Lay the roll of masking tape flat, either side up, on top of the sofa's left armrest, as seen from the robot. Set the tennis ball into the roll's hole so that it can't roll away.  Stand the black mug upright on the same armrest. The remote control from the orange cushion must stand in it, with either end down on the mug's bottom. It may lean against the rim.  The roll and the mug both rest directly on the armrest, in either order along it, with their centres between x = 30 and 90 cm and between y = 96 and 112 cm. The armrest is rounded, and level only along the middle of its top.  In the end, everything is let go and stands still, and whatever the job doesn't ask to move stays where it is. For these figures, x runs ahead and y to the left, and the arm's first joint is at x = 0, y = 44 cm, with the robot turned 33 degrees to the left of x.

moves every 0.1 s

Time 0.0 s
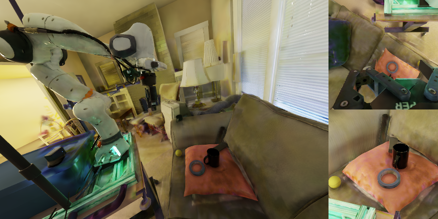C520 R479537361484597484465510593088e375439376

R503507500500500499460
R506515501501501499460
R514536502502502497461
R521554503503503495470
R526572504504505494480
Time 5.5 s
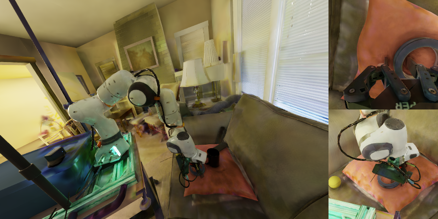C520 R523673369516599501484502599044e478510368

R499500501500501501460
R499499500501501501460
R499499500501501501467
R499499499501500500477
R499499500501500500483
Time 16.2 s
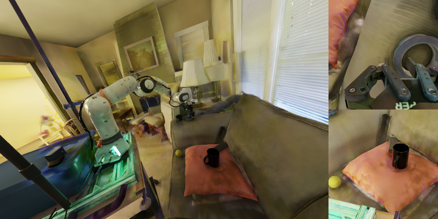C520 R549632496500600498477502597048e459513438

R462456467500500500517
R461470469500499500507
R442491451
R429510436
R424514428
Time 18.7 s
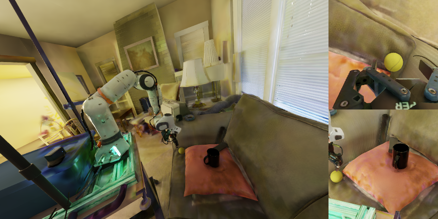C520 R490672447499600499476500597088e464504432

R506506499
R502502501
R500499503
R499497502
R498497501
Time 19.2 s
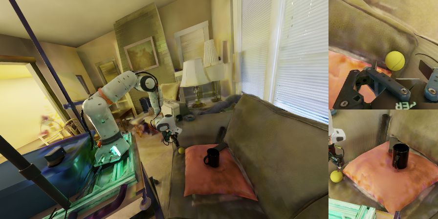C520 R492674447500600500477500597088e464506431

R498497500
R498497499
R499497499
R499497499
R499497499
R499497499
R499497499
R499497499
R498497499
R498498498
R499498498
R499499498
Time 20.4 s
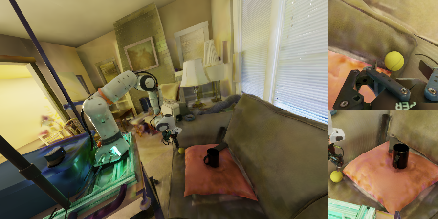C520 R491673447500600500476500597088e464506431

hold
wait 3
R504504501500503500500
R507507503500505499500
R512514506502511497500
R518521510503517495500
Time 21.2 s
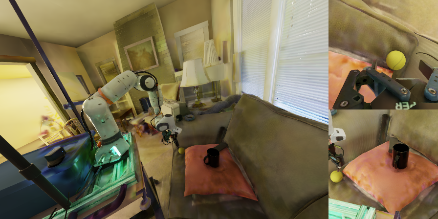C520 R492673446501600500481500598088e464506431

R521530513504521494500
R520538516505523494500
R517548515505519495500
R514552514504514496500
R512552511503510497500
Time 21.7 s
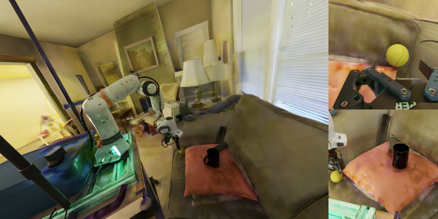C520 R497682449506600502500498600088e464516432

R510541509503507498500
R509536509503505498500
R508532508502504498500
R507529508502504498500
R506528507502504499500
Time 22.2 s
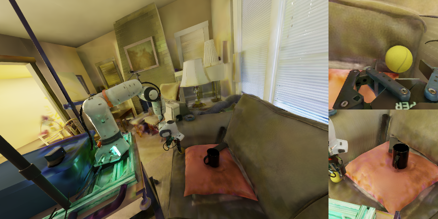C520 R499691450508600503503497600088e464526432

R504525506502504499500
R504524505501504499500
R504523504501503499500
R503522504501503500500
R503522503501503500500
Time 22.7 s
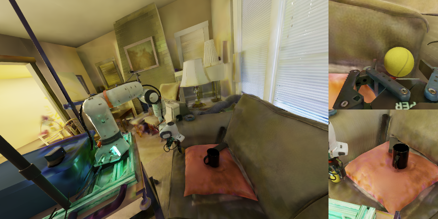C520 R500695451509600503503497600088e463530432

R503519502501503500500
R502517502501503500500
R502515502501503500500
R502513502501503500500
R502512502501503500500
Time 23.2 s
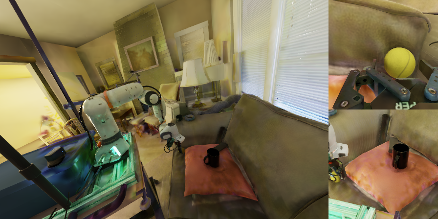C520 R500697451509600503504496600088e463532432

R501512502501503500500
R501511501500502501460
R500508501500501501460
R500505501500501501460
R500501501500500500460
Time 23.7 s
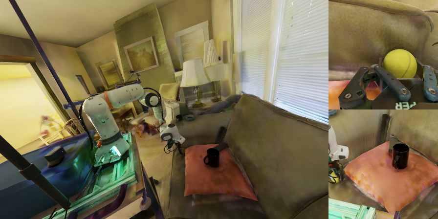C520 R500700451509600504506496600065e462535431

R500499500500500500460
R500499500500499500460
R500499500500499500460
R500499500500499500460
hold
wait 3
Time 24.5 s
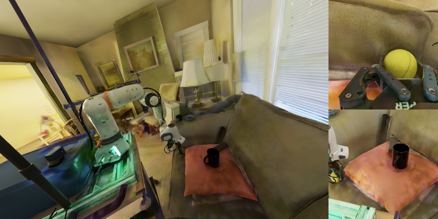C520 R501700451509600504506496600064e462535431

hold
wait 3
R499491499
R498483499
R496459498
R493435496
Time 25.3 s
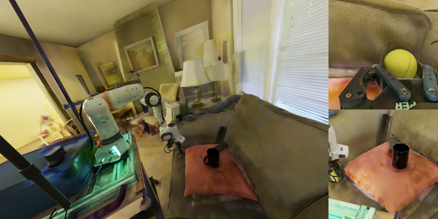C520 R501697452510599504505496600064e463532432

R493411495
R492395494500499502490
R497387492500496502490
R501384490499493502490
R504386487499490502490
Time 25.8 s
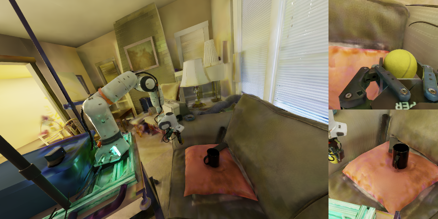C520 R506666453512599505503495600064e463504431

R506389485498488502490
R509393487498486501490
R511396491497485501490
R516405508497484500490
R521412523498483499490
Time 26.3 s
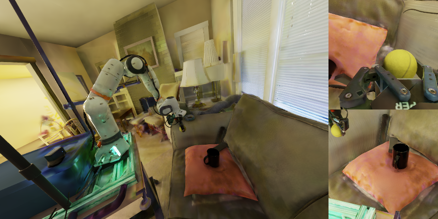C520 R517632454513599504489497599064e454476428

R525432544498483499490
R530450558498484499490
R536472569498485499490
R541487575498487498490
R545498578499488498490
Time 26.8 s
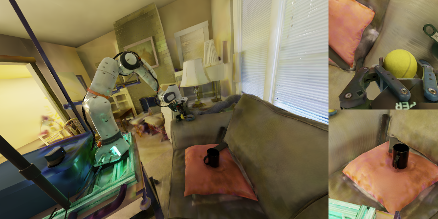C520 R528614477513599506470498595064e447472432

R549505579498488498490
R549509576498489498490
R548509574498489498490
R541518561499491498490
R534525549500493498490
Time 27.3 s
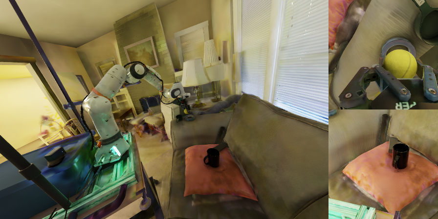C520 R542615502514599506458501591064e451489440

R524535531500496498490
R516541518
R511537509
R509529505
R510521504
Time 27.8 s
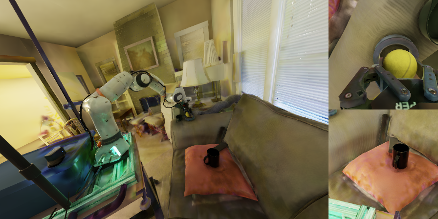C520 R545629507515599504456503590064e454504443

R510516504
R510514504
R508513503
R507509503
R507505503
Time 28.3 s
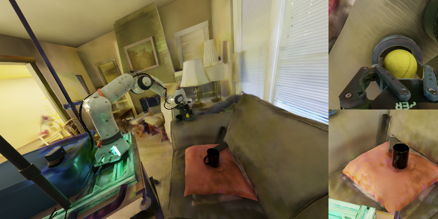C520 R546633508516599504456503590064e455509443

R506505502
R505505501
R505505501
R504505501
R504505500
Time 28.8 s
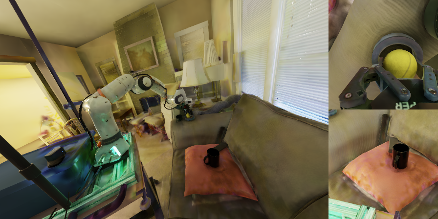C520 R547633508516599505456503590064e455509443

R503505500
R502505500
R501505499
R500504500
R499504500
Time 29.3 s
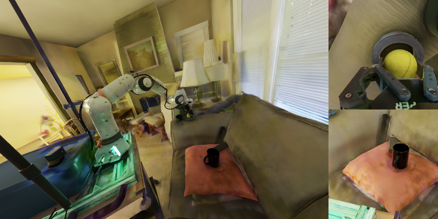C520 R547633508516599506456502590064e456510442

R499504500
R500503499
R502502499
R502502499500499501520
R502502499500499501520
R501501499500499501520
R500501499500499501514
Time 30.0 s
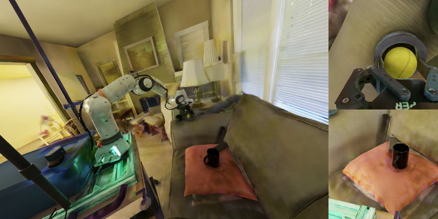C520 R548634507516599506457502590082e456511442

R498489501500499501505
R497479502
R495456497
R493434491
R490433462500501500500
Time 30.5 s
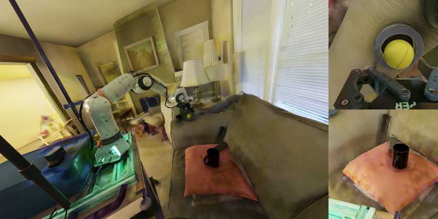C520 R551626509518598507457501590085e456507441

R484440433500503500500
R479458407500503499500
R474472393500503498500
R469483389500503498461
R466487392501503498461
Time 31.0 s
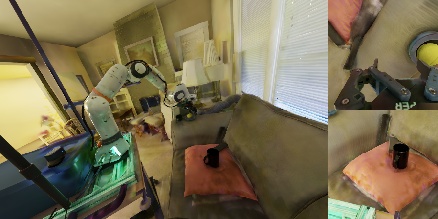C520 R553617479523597506463503593077e456485432

R464489397502503498464
R464490401503503498474
R466490403503503497483
R468491404503503497493
R469491404502503496500
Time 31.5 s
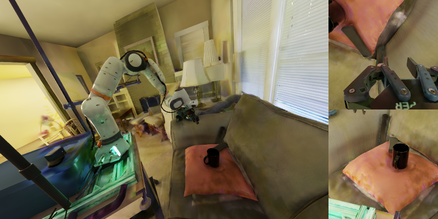C520 R548620442528596506470503595046e460475416

R471491405502503496500
R472491406502503495500
R474492408501503495500
R480503414501502495500
R485515421501502496500
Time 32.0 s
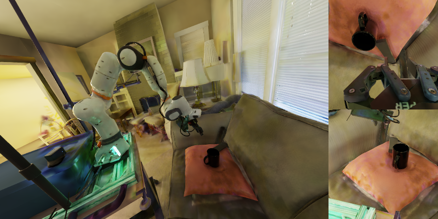C520 R544623407534594506477501597046e467473393

R494528447500500497500
R502539471
R505536493500498498500
R509528506500497498500
R507515507500497497500
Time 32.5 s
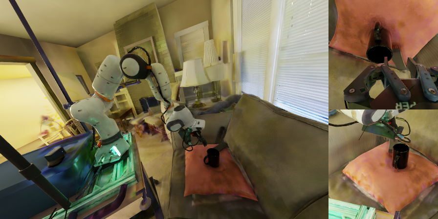C520 R544636396534594507479500598046e473483383

R505504503499497497500
R502497500498497498500
R500494498498497498500
R498493498498497499500
R497494498498497499500
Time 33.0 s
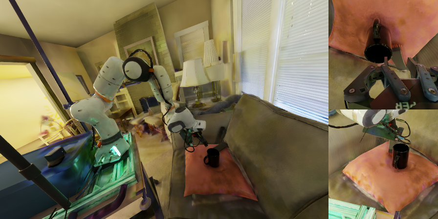C520 R546637397536593507478500598046e474486383

R496494498
R496495498
R495495498
R495496499
R495496499
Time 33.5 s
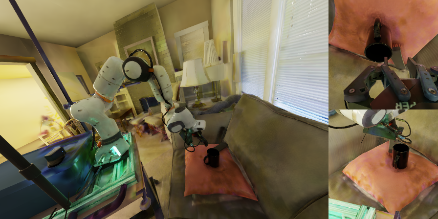C520 R546637397536593507476502597046e474485383

R496496499
R498497499
hold
hold
hold
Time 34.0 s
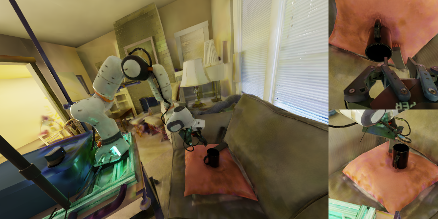C520 R545635397536593507477502597046e473484383

hold
hold
R500502499
R501502499
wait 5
R505511501
R509520501
R515533501
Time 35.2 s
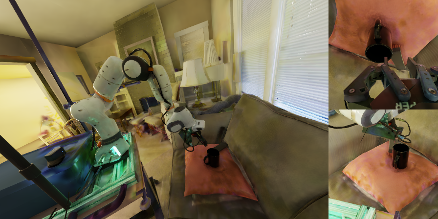C520 R545637397536593507477502597046e474486383

R519541502
R521544502
R518536502
R517531502
R516526502
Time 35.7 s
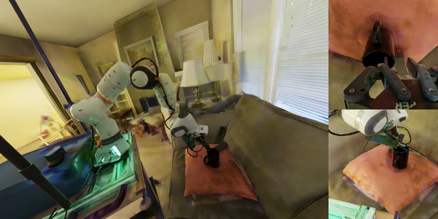C520 R549648397536593506477502597046e477496384

R515523502
R514521501
R512518501
R510516501
R509515501
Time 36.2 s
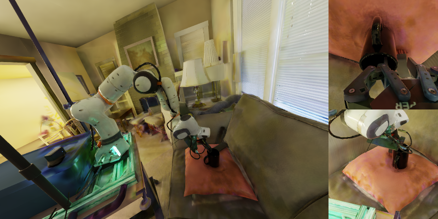C520 R552653397536593506477502597046e479502385

R509515501
R509516501
R508514501
R506512501
R505509500
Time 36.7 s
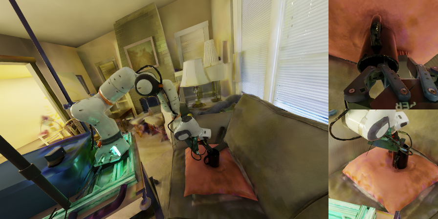C520 R553656398536593506477502597046e479505385

R504507500
R504506500
R504505500
R503505500
R502504500500499500460
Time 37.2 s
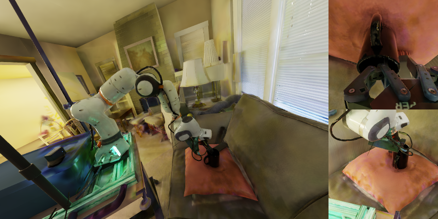C520 R554657398536593507477502597044e479506385

R501502500500499500460
R501501500501500500460
R500500500501500500467
R500499500501500500476
R499499500501501500486
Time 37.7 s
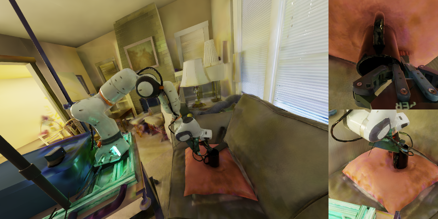C520 R555658398536593507476502597009e479507385

R499499500501501500491
R499499500501501500491
R499499500501501500491
hold
hold
hold
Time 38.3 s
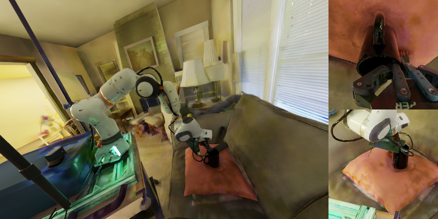C520 R555658397536593507477502597009e479507384

hold
hold
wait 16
R499490500
R499481500
R498456500500498500491
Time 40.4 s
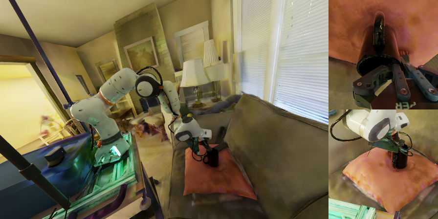C520 R554657398536593508477501597009e479504384

R497432499500496500491
R498410503500494499491
R497397508500492500491
R498404529499490501491
R499415548499489501491
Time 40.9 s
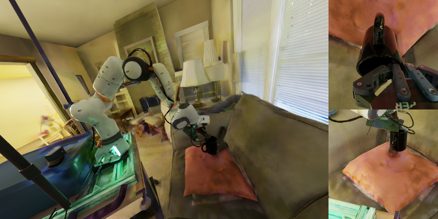C520 R555629404537592512470500595009e473484384

R504434568499488501491
R509450581499489500491
R515460587499490500491
R520465588499491499491
R528466585499492498491
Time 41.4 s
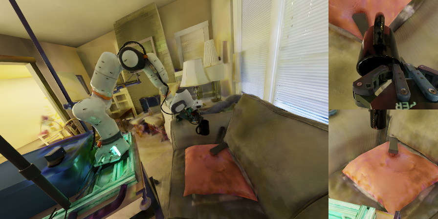C520 R554613436534592518455499589009e466472397

R533466584499493498491
R535468585499493498491
R536471587499492498491
R536477591499492497491
R536485594500492497491
